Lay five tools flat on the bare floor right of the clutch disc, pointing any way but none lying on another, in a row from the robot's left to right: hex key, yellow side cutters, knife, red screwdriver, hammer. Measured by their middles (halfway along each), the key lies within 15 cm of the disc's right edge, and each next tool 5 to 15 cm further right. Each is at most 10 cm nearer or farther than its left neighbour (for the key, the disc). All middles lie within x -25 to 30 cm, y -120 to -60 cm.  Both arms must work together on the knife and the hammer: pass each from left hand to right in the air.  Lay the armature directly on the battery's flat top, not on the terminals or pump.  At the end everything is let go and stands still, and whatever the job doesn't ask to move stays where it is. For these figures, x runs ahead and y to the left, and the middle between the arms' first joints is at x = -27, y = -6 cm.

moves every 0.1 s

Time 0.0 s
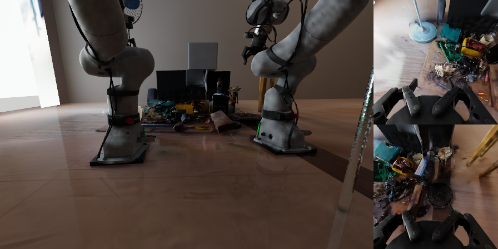C514 R602473518493589544599501515090e605426368 L411467495494586551599500513090e446428346

R488507499498495500460
R476514498497490499460
R464521497495485499460
R456524496494482499460
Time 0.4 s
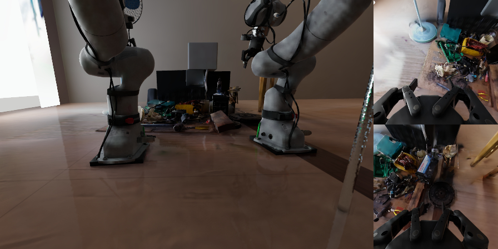C514 R597477517491591541597499523053e608425369 L411467495494586551599500513090e446428346

R453525497494480500471
R452525498494480500480
R453524499494480500495
R453524500495481500500
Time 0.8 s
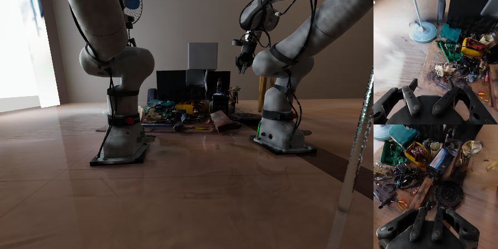C514 R584484515486593534591499541028e614422374 L411467495494586551599500513090e446428346

R453524500495481499500
R453525500495481499500
R453525499494481499500
R454525499494481499500
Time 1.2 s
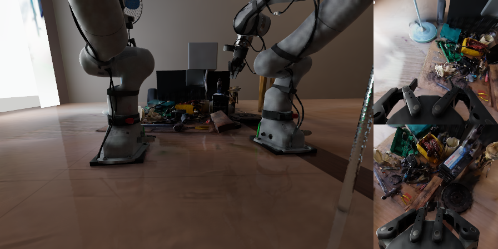C514 R573491514483595527583499556028e618417380 L411467495494586551599500513090e446428346

R454525499494481498500
R453523500495481498500
R452522501495481498500
R452521501495481498500
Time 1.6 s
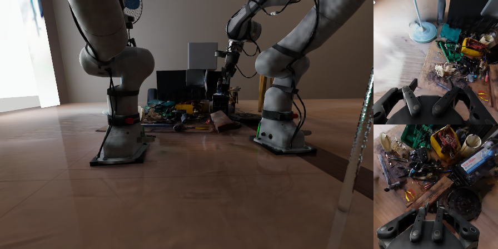C514 R560500512482597519569499572028e619410392 L411467495494586551599500513090e446428346

R452521502495481497500
R451522502495481497500
R451522502495481497500
R450523502495481497500
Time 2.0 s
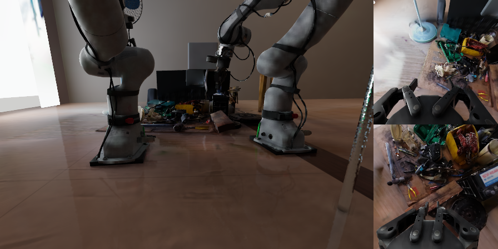C514 R548507511484598512554498584028e615404404 L411467495494586551599500513090e446428346

R451523502495482497500
R451524502495482496500
R452526502495482496500
R453528502496481496500
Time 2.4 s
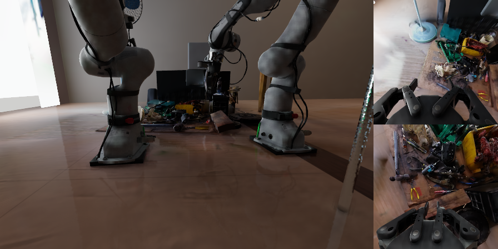C514 R536514510488599506538499592028e608400416 L411467495494586551599500513090e446428346

R456532502496481496500
R459535502496481496500
R463538503497481496500
R467540503498481495500
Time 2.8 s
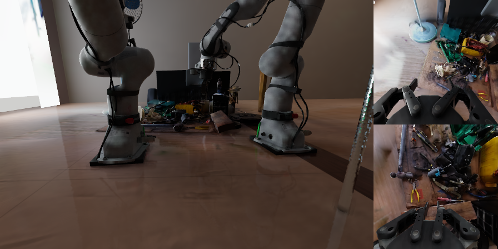C514 R526524509491600501520500598028e599399429 L411467495494586551599500513090e446428346

R472543504498481495500
R477543505499482494500
R484532506500486496500
R488528507500488496500
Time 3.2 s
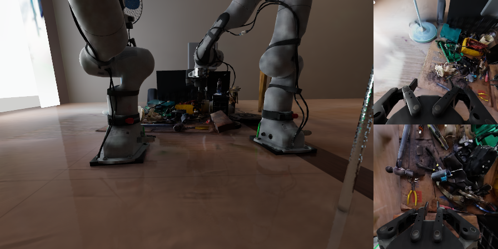C514 R520537508496600499505502600028e590401439 L411467495494586551599500513090e446428346

R491524506501489497500
R493522506501489497500
R493520505501490497500
R494514505501492498500
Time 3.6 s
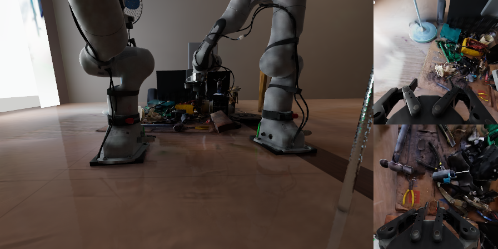C514 R519543508499600498496502600028e586402444 L411467495494586551599500513090e446428346

R494511505501494498500
R495510505501496499500
R495510505501497499500
R495510504501497499500
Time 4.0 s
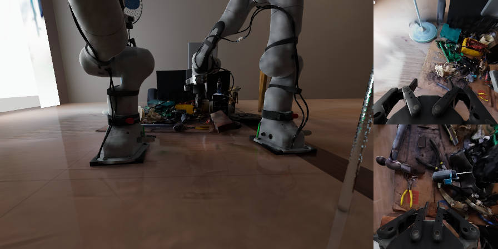C514 R519546509499600498494502600028e584403446 L411467495494586551599500513090e446428346

R496511504501497499500
R496511504501497499500
R496509504
R496506504
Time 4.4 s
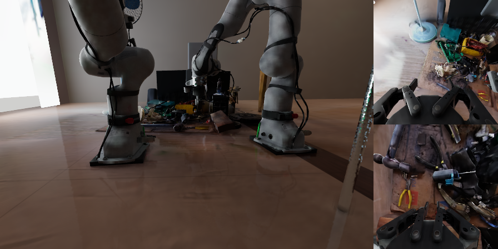C514 R519549509500600498492502600028e582404448 L411467495494586551599500513090e446428346

R495503504
R495501505
R495501505
R496501504
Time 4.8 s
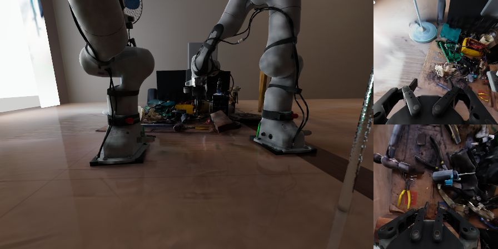C514 R518549509500600499491501600028e582404448 L411467495494586551599500513090e446428346

R498502502
R499502501
hold
hold
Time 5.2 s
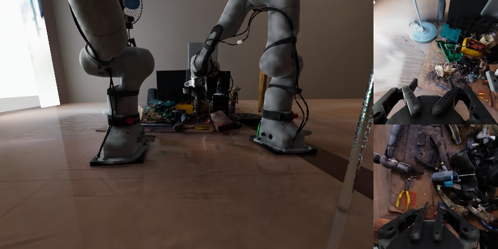C514 R518549510501600499490501600028e581404449 L411467495494586551599500513090e446428346

hold
hold
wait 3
R501502499500500500487
R501505499500500500487
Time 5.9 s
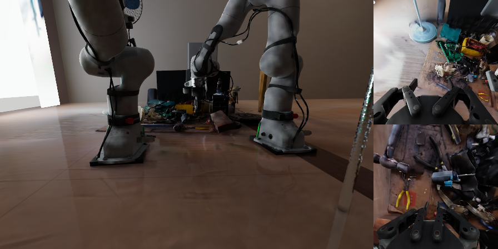C514 R518549510501600499490501600022e581404449 L411467495494586551599500513090e446428346

R501508498500500500488
R502511498
R502512497
R503513497
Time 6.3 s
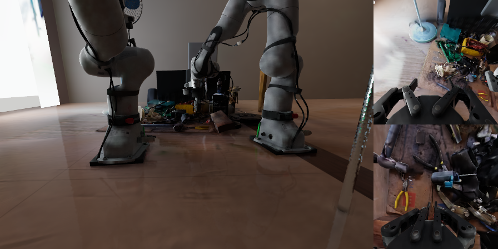C514 R518552510500600499490501600015e580405450 L411467495494586551599500513090e446428346

R503510497
R502510497
R502510497
R502511497
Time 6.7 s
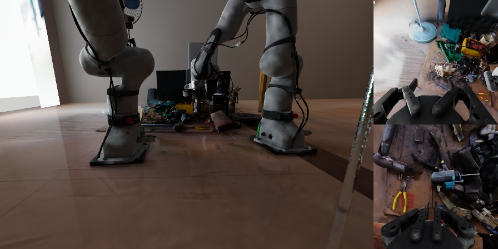C514 R518554510500600499490501600015e579406452 L411467495494586551599500513090e446428346

R503512497
R503512497
R503512497
R503512497
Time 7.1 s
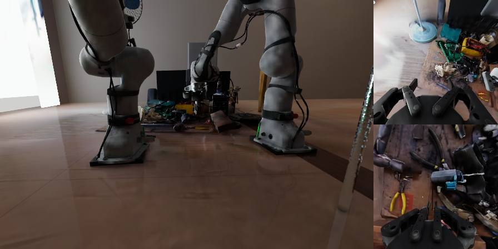C514 R518557510501600499490501600015e577407454 L411467495494586551599500513090e446428346

R502512497
R502510497
R502508497
R502506498
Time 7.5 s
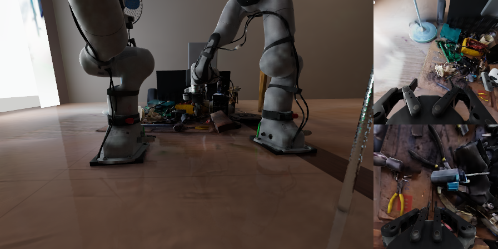C514 R518560509501600499490501600015e576408455 L411467495494586551599500513090e446428346

R502505498
R502505498
R502505498
R502506498
